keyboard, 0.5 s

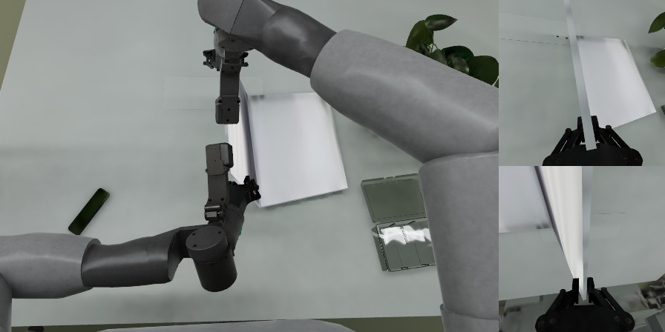R -42 602 461, -13 92 38, -99 -11 -8, 12. L 3 689 232, 19 67 71, 96 -28 0, 11. Camera 858, 2 93 36, 100 -2 0

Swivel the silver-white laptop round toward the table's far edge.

R> a3 f1 w12 i2 q7 x12 L> d18 f6 w11 k1 q5 l1 x11
